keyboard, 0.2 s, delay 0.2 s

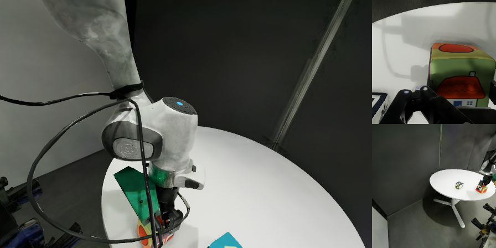R 17 463 334, 1 100 0, -63 0 78, 69. Camera 524, 9 43 90, 98 -20 0

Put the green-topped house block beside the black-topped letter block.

> a9 r16 w39 q4 x40
